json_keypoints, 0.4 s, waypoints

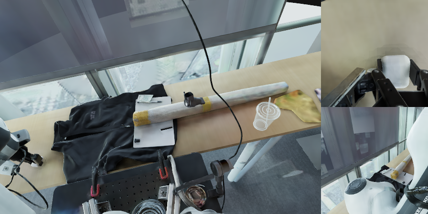R 482 483 22, -1 0 -100, 30 95 0, 43. Camera 44 -160 829, 61 0 -79, -16 -98 -12
{"arm": {"points": [483.0, 482.9, 141.6, 472.6, 453.1, 21.7, 491.6, 512.7, 21.6]}}

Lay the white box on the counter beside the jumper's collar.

{"arm": {"points": [483.9, 487.8, 134.0, 480.1, 476.5, 14.0, 487.4, 497.8, 13.9]}}
